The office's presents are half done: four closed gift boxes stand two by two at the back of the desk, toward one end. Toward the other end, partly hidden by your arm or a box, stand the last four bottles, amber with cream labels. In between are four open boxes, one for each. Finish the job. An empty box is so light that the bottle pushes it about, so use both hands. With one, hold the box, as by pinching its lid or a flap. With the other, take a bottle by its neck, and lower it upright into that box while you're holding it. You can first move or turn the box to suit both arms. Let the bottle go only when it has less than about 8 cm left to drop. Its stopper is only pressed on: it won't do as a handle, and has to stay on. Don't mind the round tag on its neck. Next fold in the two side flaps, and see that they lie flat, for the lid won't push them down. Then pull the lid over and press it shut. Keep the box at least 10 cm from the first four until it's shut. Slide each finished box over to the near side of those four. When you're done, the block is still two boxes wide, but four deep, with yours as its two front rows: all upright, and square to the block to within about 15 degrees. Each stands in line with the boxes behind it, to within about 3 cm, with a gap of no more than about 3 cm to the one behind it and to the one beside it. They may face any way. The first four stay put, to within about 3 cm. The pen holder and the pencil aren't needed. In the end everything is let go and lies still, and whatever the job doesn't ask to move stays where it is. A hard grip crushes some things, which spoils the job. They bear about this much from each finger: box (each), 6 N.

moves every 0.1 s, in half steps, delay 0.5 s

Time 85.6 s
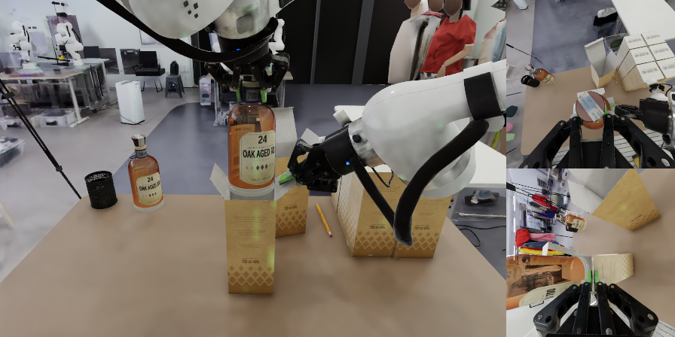C526 R515579399430561537565576498003e628509292 L499537404509578562599499486034e409508279

L500512500
L500510500
L500510498
L500510498
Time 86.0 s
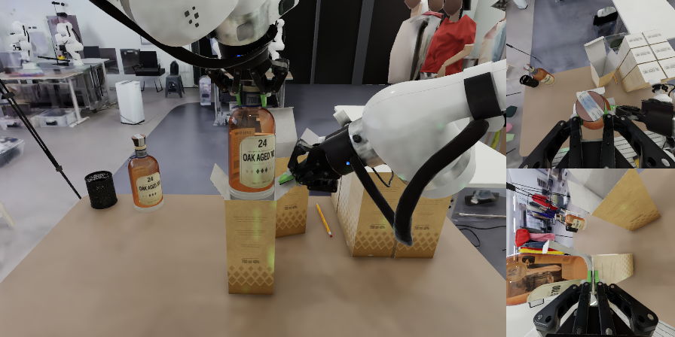C526 R515579399430561537565576498003e628509292 L499539405509578562599499486034e409508280

hold
hold
hold
hold
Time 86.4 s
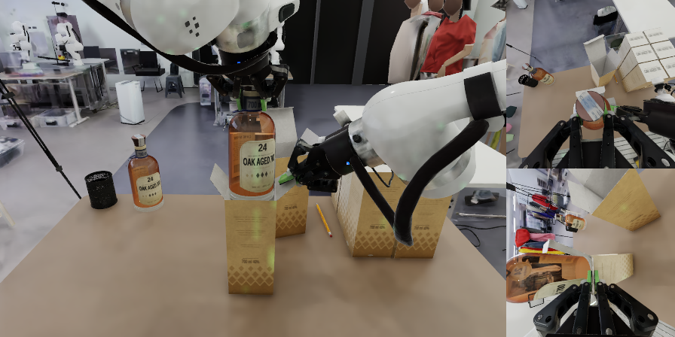C526 R515579399430561537565576498003e628509292 L499542405509578562599499486034e409508280

L501508496504500499490
L501518492
L499540484510500498490
L497554482512500500490
L499572480512500500490
L497580482508500499490
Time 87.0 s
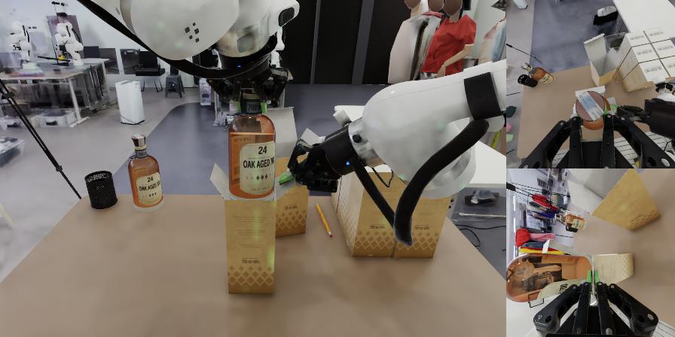C526 R515579399430561537565576498003e628509292 L499543405510577563599499486034e409508279

L499588492
L497598496504500499490
L500598500
L502592502
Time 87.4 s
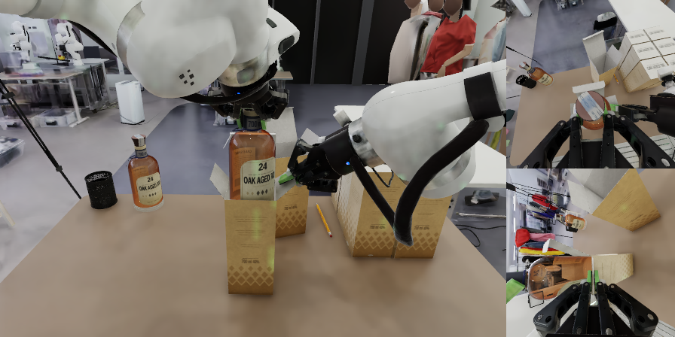C526 R515579399430561537565576498003e628509292 L499551402510573568599500486034e409510273

L501572504
L503558504
L501534504500500500522
L500520502500500500522
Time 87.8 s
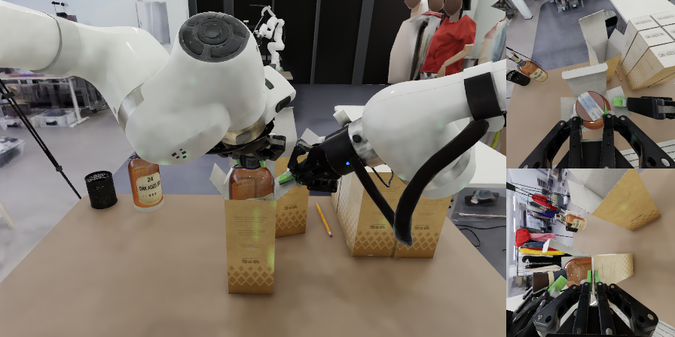C526 R515579399430561537565576498003e628509292 L499571399510571570599500485034e411511270

L502506502500500500522
L500506500500498500516
L500506500500500500508
L498506502
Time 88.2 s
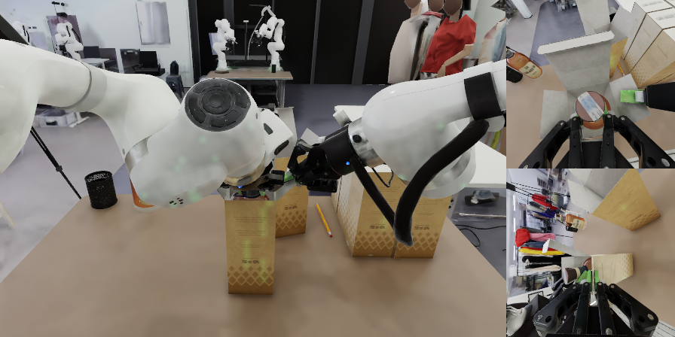C526 R515579399430561537565576498003e628509292 L499585399510571570599500485034e415512271

L496506501
L498506500
hold
hold
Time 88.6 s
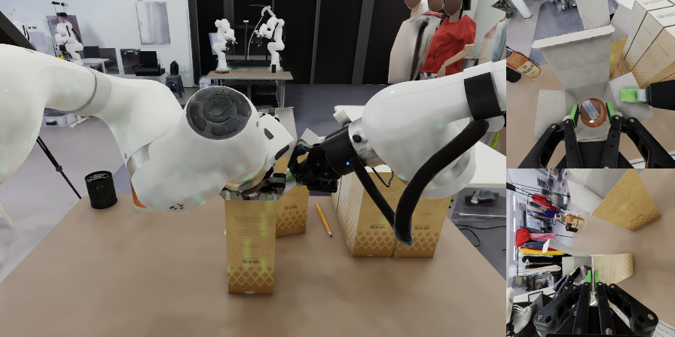C526 R515579399430561537565576498003e628509292 L499586400511570570599500485056e416512271

hold
hold
hold
hold
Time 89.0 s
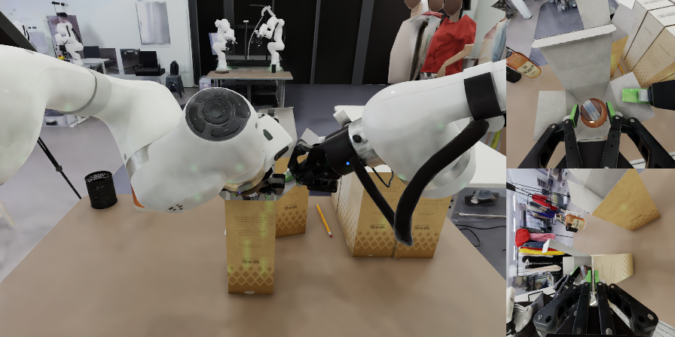C526 R515579399430561537565576498003e628509292 L499587400511570570599500485056e416512271

L499480494
L498462486
R500500500500500500514 L490426473500502500500
R500500500500500500509 L484406466500506502500
R500498500500500500523 L455412475500522500500
R498492502500500502514 L433436488500538500500
R494478501500500502515 L406484505499550496482
R489466498500500502506 L402508508499554496482
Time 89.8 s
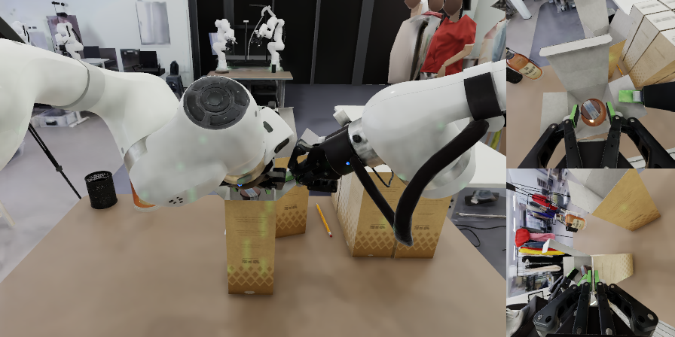C526 R515579399430561537565576498004e628509292 L499581398511570570599500485056e413512269

R491474497 L438514502499534496485
R484480499 L452530504499536496480
R470478501 L448550506502548500486
R454486501 L446586515499556494475
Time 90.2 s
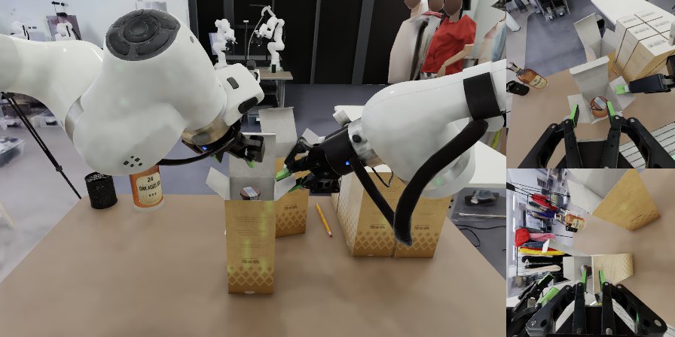C526 R515579399430561537565576498026e628509292 L489565396524569568594501465055e397512264

R454506503 L467594509501554494483e387516619
R472522504500500500490 L514566502501538496479
R488522504500500500491 L539542504500524498488e485498583
R501524504500500500477 L549494500500510500490
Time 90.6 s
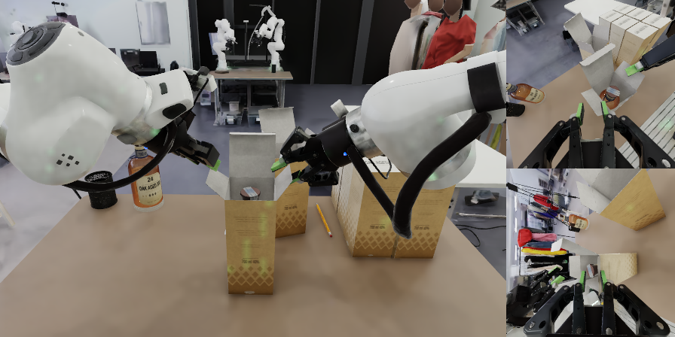C526 R512574399429560537564577498030e627508290 L475569398543569558580502439032e377511271

R500526500500500502484 L539464502
R496526501500500502483 L534448499
R496522501502500500492 L540454496
R496508503 L558476497
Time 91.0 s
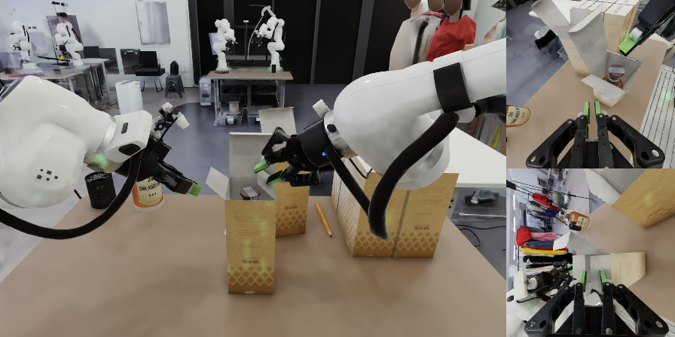C526 R504575399430561537565576498024e621507294 L471585399560567543557501418007e360513289

R500504502499500496500 L566500498
R511494502494496477500 L556526497
R521482505491496459500 L542534497
R532468509487496445500 L516532499
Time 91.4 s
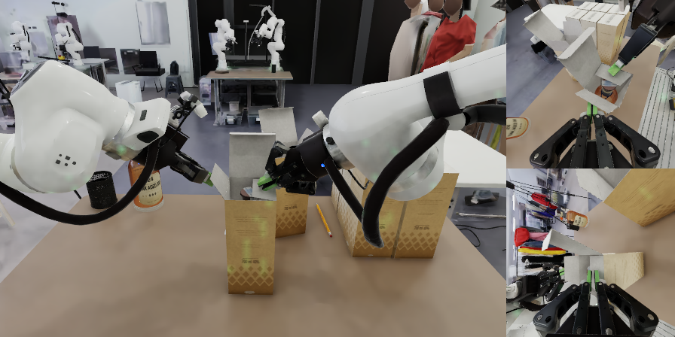C526 R504580399430561537565576498002e620507297 L480577400562567541555501416000e364511294

R538460510487494441500 L510524498
R555460526487494459500 L502512498
R563468539488494478500 L500508498
R558480558490494504500 L497502494
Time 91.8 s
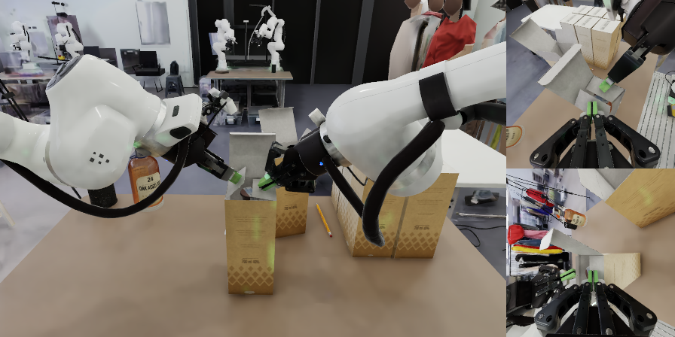C526 R505580399434567535571570498000e617506294 L492578399561568541555501417000e372508297

R541476568491494522500 L493494493
R514476585495492543500 L476468488
R495478594495492556500 L461444482
R484478588498494553500 L433442484
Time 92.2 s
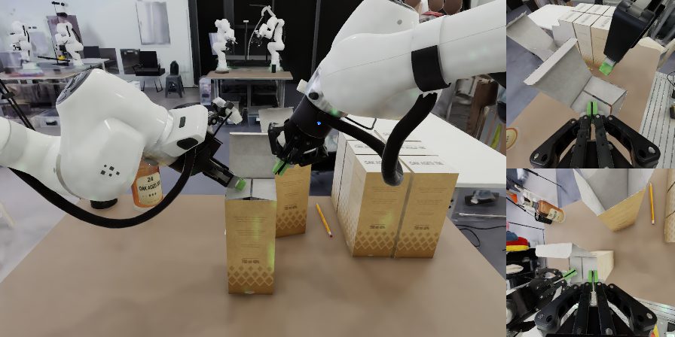C526 R514573402460588526590543497000e607504288 L494582399562567542555501417000e375507300

R486482577499494545500 L417458489
R489484542500496526500 L430478495
R495492521502498512500 L452488493
R496494501 L481498497
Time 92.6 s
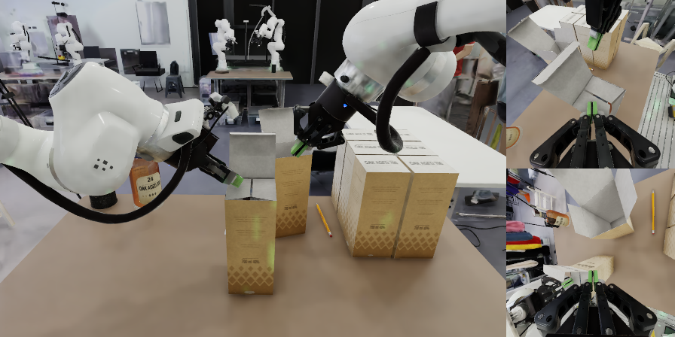C526 R522569417442579519580559497000e604504294 L491577399562567541555501417000e371508297

R498494500 L494502499
L501502496
L501502496
L502502498
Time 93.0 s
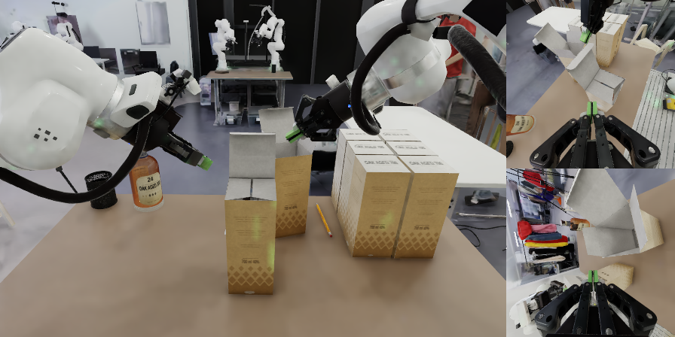C526 R521566430423562516563578498000e595505304 L476568397562567541555501417000e359513286

hold
hold
hold
hold
hold
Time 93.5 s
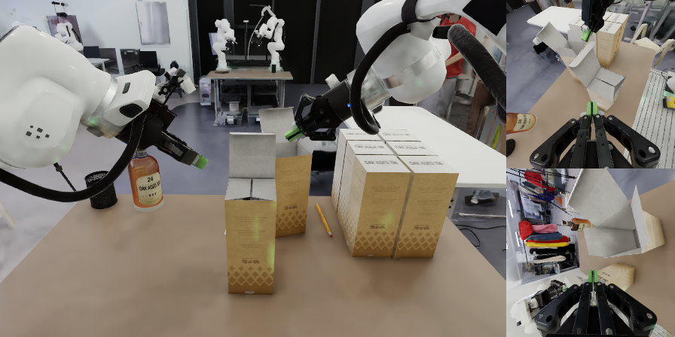C526 R520566430423561517562578498000e595505304 L475568397562567541555501417000e358514285

R486498498 L488500514500498500500
R469498497 L476500528500496500500
R442496489 L449498563500492500514
R424494484 L433498586500490500505
R431492460 L421496602500488502513
R448492443 L425496599498490502506
R478494414 L425496601498484500519
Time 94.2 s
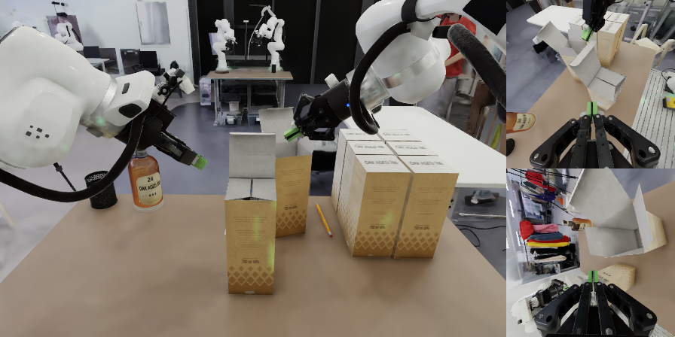C526 R519565430422561517562579499000e594505304 L473568399561567541556500417000e358514286

R492494402 L422496606498480500512
R500514401 L421498604500470502522
R501530407 L424498605498462502514
R502554423 L421500604498456502519
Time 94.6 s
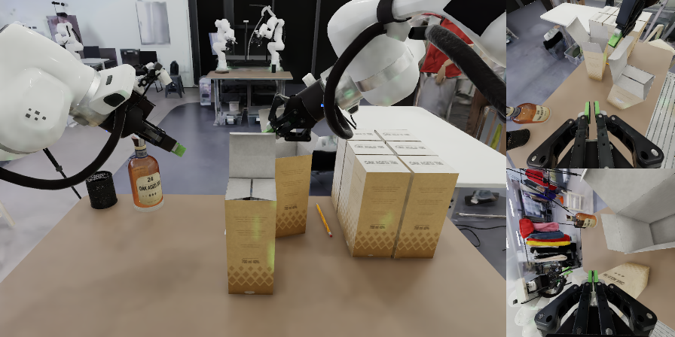C526 R504564424422561517562579499000e594505302 L459568416557567546563500422012e359513290

R501560433 L421498604498454502511
R499560458 L423512599498454502521
R498554474 L428528593498454502513
R498538490 L438554583498456502517
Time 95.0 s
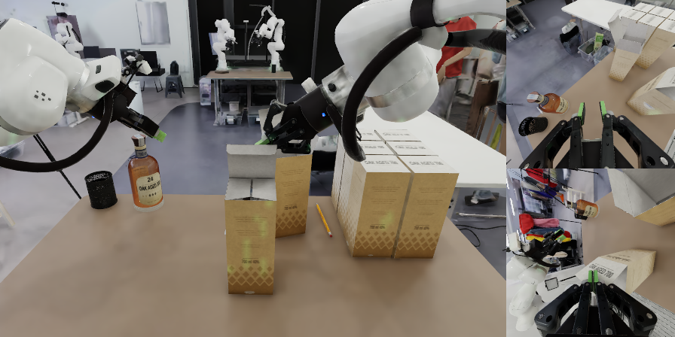C526 R502565404422561516561579499000e608504292 L441568438548568555576499435034e366510297

R500526498 L445570574498458502510
R498508502 L462562553498468502500
R498508500497500496500 L471542537500476502500
R489494494493502483500 L486512514500490500500
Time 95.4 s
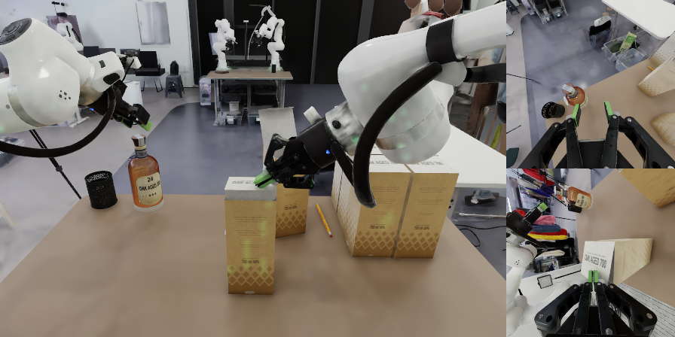C526 R502577391423561517562578498000e614504288 L424570459526570567593499465053e382506306

R480482487489504471500 L493502505
R463472471483506458500
R476484479487506468500
R471486472483508458500
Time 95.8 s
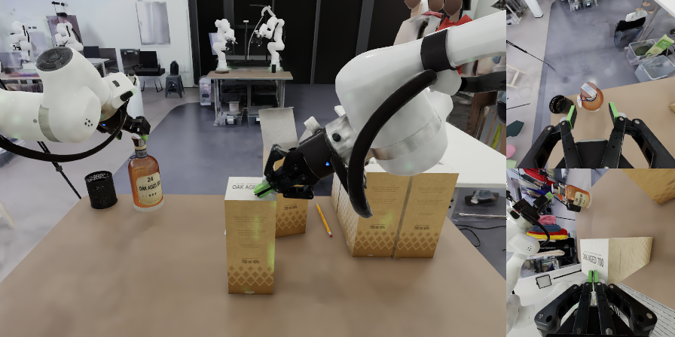C526 R502580390422561517561579498000e613504288 L414583472506571570600500491066e396508318

R458488454477510445517
R439480437472512427517
R444500454481518432528
R457522474490520439519
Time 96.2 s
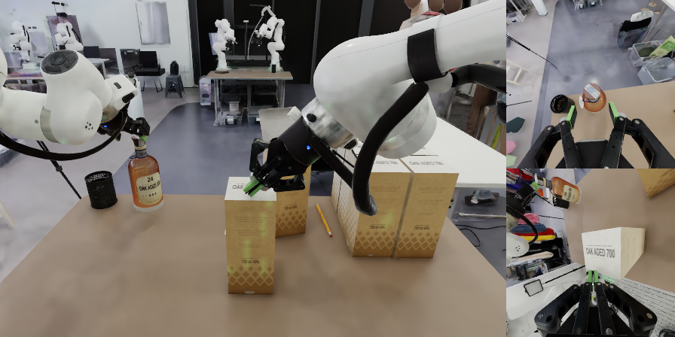C526 R496577386436576513575565491000e607504287 L413584473504571570600500494066e397508320

R472562500514526451524
R481588519532528456515
R491616534544528461524
R490622540547530464517
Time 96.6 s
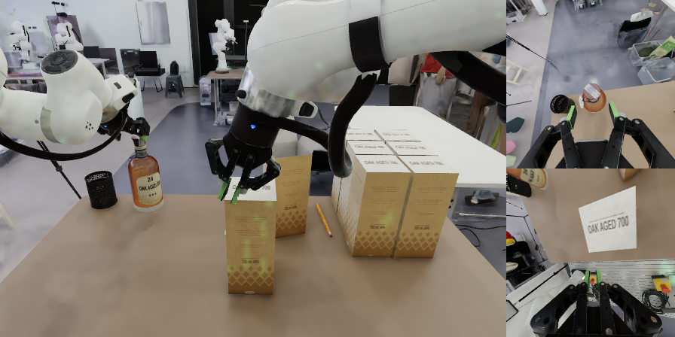C526 R487575374472596502593527477016e594504290 L413584473505571570600500493066e397508320

R489622544549530464519
R490618542549530464511
R499612543551530462521
R507606543551530464512
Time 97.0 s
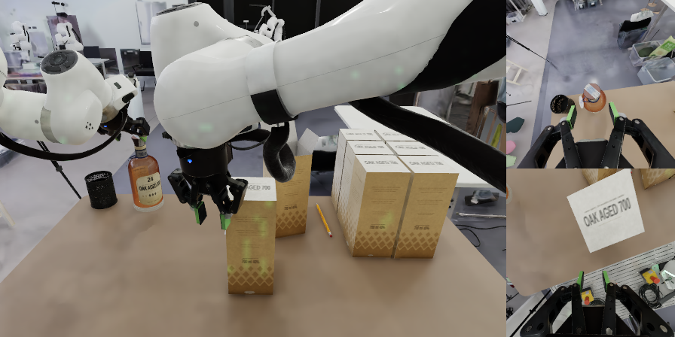C526 R481589374509598516592498460043e575508300 L413584473505571570600500493066e397508320

R521592541551530464515
R528582538549530464507
R522554527536522474500
R511536518524514484500
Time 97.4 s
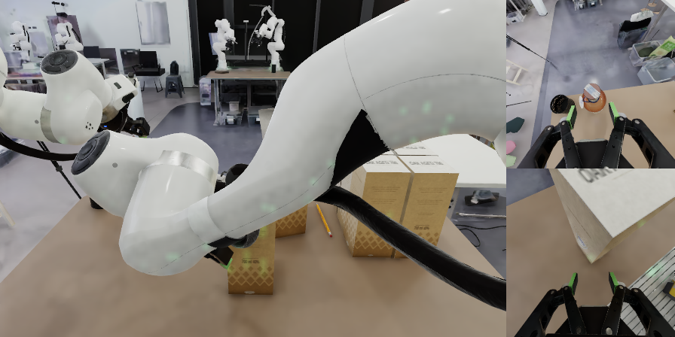C526 R480616381540581542579492440066e556520307 L413584473505571570600500493066e397508320

R506504513511508494500
R503496508
R500496502
R502496502
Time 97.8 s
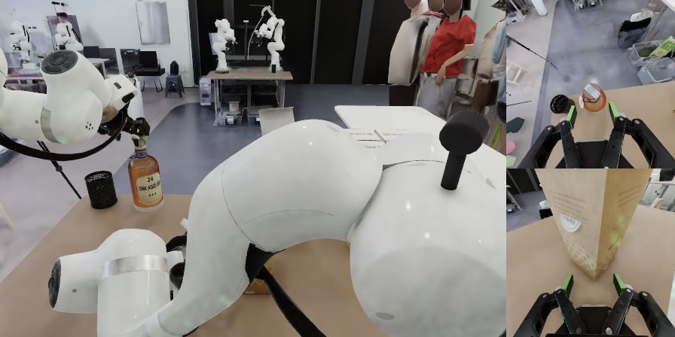C526 R485636387568549554564497423081e535541309 L413584474505571570600500493066e397508320

hold
hold
hold
hold
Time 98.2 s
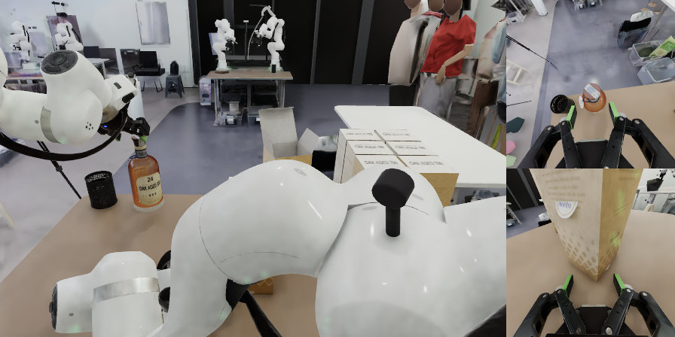C526 R486639389572542554560500420081e529549309 L413584474505571570600500493066e397508320

hold
hold
R507500507
R516500512
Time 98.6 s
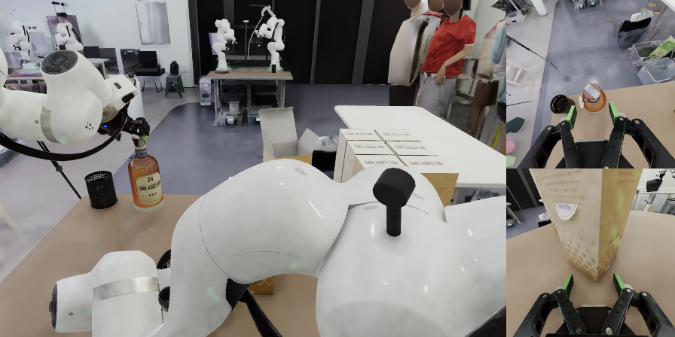C526 R487639389573542554560500420081e530549309 L413584474505571570600500493066e397508320

R530500522
R536500525
R542500520
R540502512
R549500502500498500500
R559502501500496500500
R572502497
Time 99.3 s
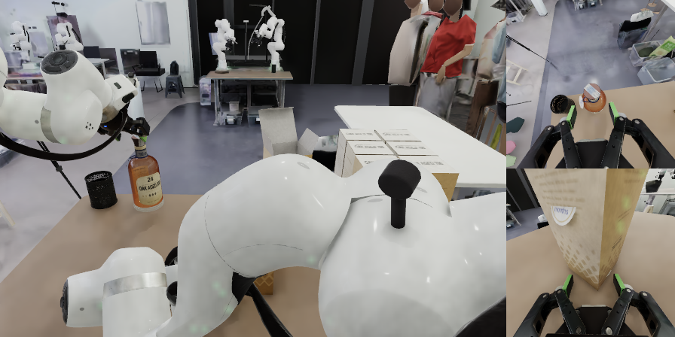C526 R491639392573541554559500420081e531547310 L413584474505571570600500493066e397508320

R579502498498494502500
R583502497
R580502495500494502500
R580502495
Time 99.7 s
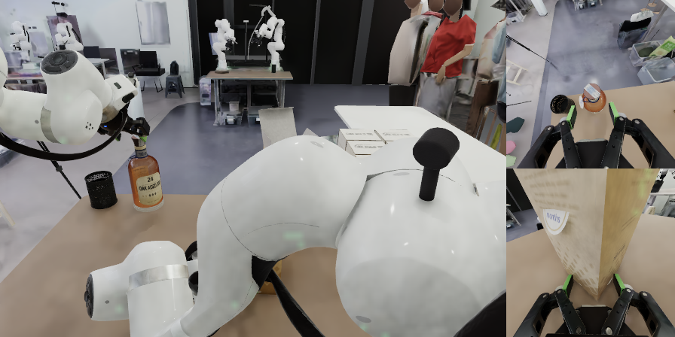C526 R499639395573541555560500420081e535541311 L413584474505571570600500493066e397508320

R578502496500494500500
R583502497
R581502497
R580502495500498500500
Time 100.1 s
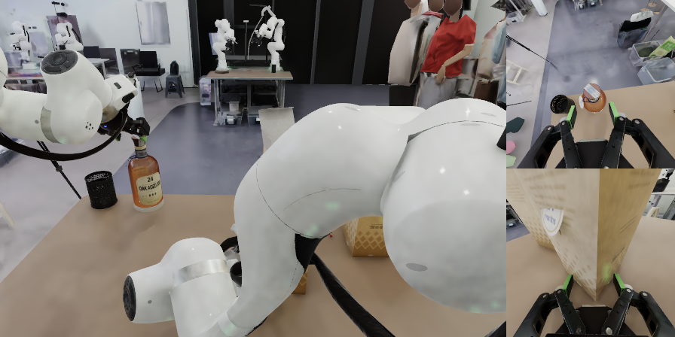C526 R515638394571542557563500422081e543531310 L413584474505571570600500493066e397508320

R580502495
R582504495498496502500
R581502497
R581502497
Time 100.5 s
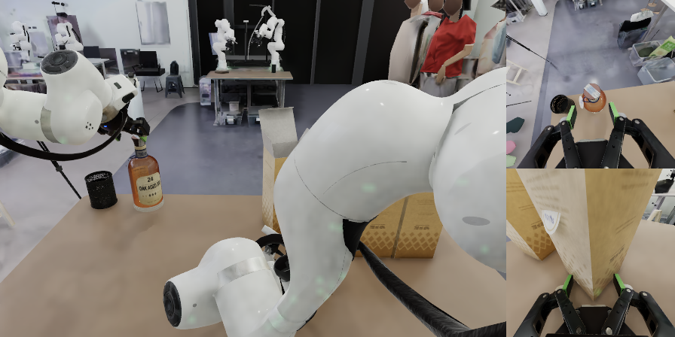C526 R530638394569541559565500424081e551523309 L413584474505571570600500493066e397508320

R580502495500498500500
R578504496
R582504493500498500500
R582502495498496500500
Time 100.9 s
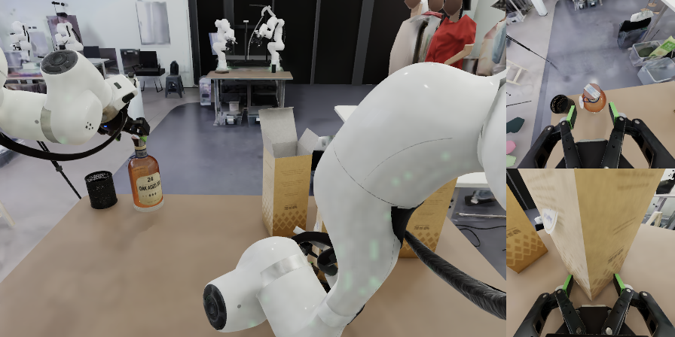C526 R546638393568542561567500425081e559517308 L413584474505571570600500493066e397508320

R580504495
R581502497498496502500
R579502502
R577504502500496502500
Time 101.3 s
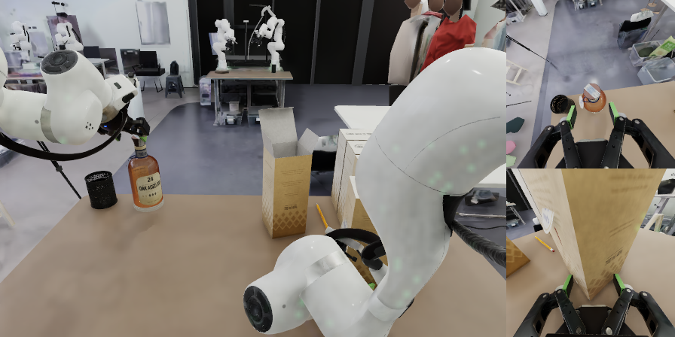C526 R562638393567541562568500426081e568513307 L413584474505571570600500493066e397508320

R577502502500494502500
R569502503
R562502506
R548502511
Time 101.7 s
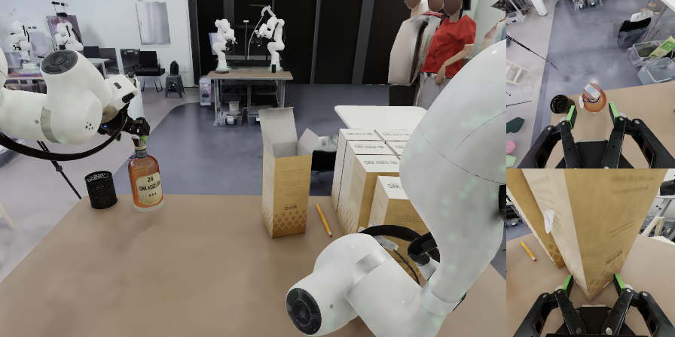C526 R578638393565542563570499428081e577509306 L413584474505571570600500493066e397508320

R540504510
R531504505
R523502502
R503498491
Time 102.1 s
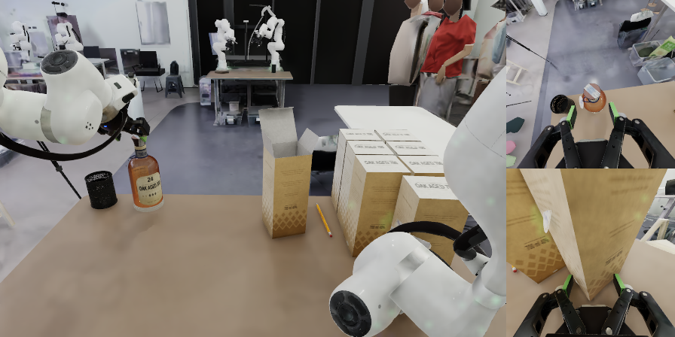C526 R592638394563542565572500431081e585507305 L413584474505571570600500493066e397508320

R489496482
R464474467498498500500
R445454460
R432422464498498498500
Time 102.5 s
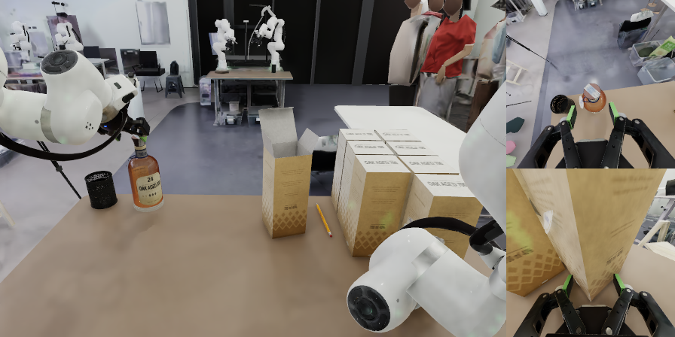C526 R599638396563542566572500431081e587507305 L413584474505571570600500493066e397508320

R427406473496496499500
R420392482494496499500
R422390482494496499500
R423392484496496499500
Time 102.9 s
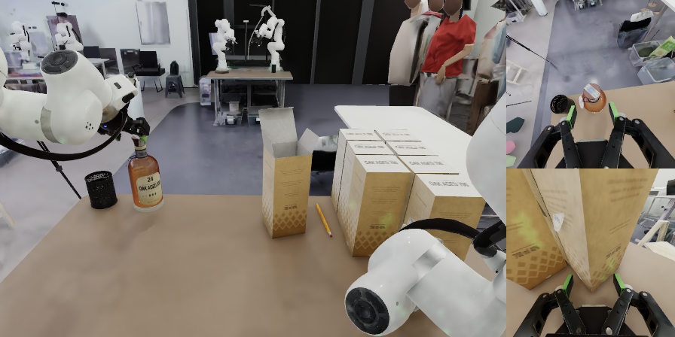C526 R594635393562542566573500432081e591505301 L413584474505571570600500493066e397508320

R422394482496496499500
R429396499492494499500
R431398513490492500500e515502496
R447410551488486498500
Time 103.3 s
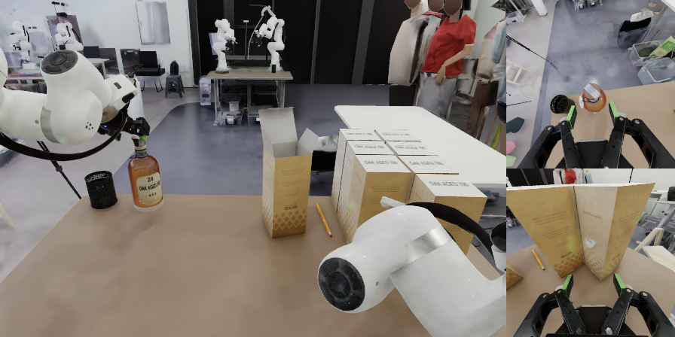C526 R578615389560543567575498434081e604503288 L413584474505571570600500493066e397508320

R457418576485482496500
R468426602484480499500
R467426611484478499500
R467430609482476499495
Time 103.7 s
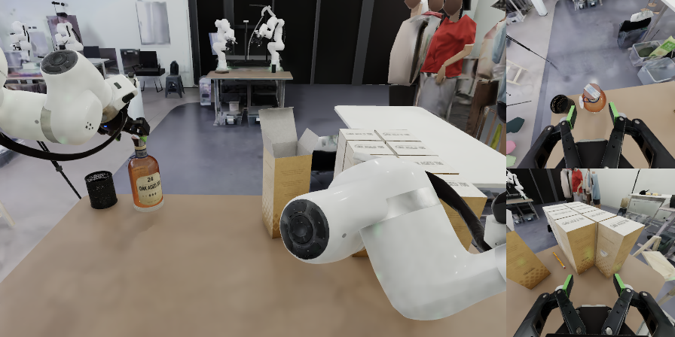C526 R562592388557546569579496438081e610504283 L413584474505571570600500493066e397508320

R466432607480476499495
R468448594475472506495
R467464584470468513500
R470486568463462520500
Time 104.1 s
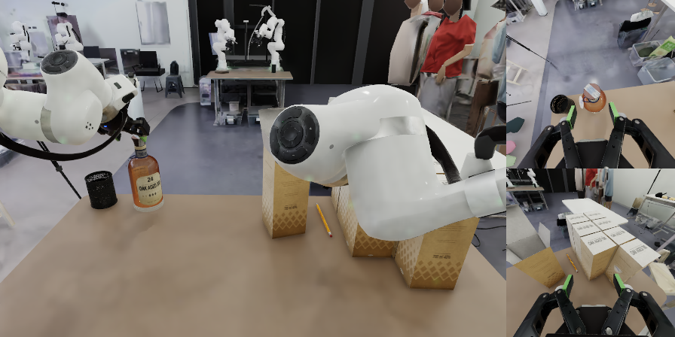C526 R553574404548552571586488450081e610504285 L413584474505571570600500493066e397508320

R471494559459458525500
R470504553459458525495
R481500535474474516495
R479502534476476514500
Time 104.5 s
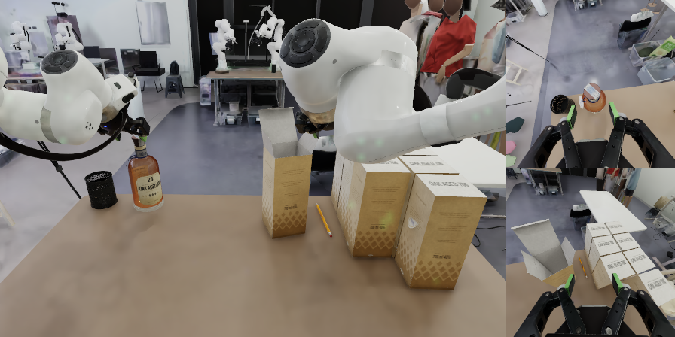C526 R547561426533564570594484470076e604504292 L413584474505571570600500493066e397508320

R483502521482482511500
R489504548478478516500
R486516555474474514500
R486512549480478513500
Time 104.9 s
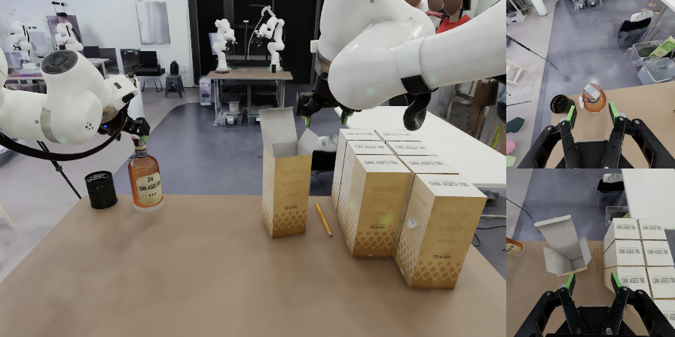C526 R542560437504583555600495500072e600504298 L413584474505571570600500493066e397508320

R490506538489486508500
R493506521491490507500
R503504518493494505500
R500502510
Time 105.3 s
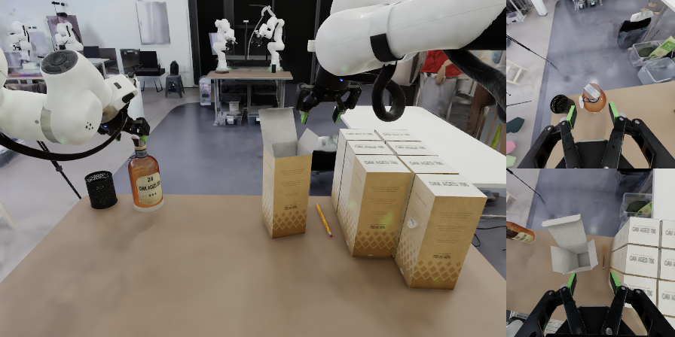C526 R540561444489591541599505515070e591506305 L413584474505571570600500493066e397508320

R489496498
R500496498
Re512498500
Re512498500
